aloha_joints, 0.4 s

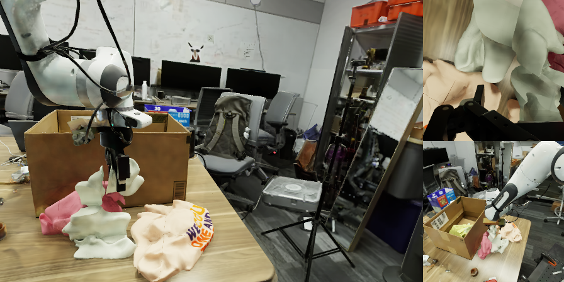R joints 6 23 -2 -123 -2 145 52, 565 49 149, -1 -1 -100, 73 68 -1, 83. Camera 15 -262 465, 95 11 -28, 14 -99 10
[0.113, 0.399, -0.030, -2.147, -0.028, 2.534, 0.915, 0.99]

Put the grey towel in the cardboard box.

[0.095, 0.463, -0.020, -2.105, -0.013, 2.569, 0.881, 0.49]
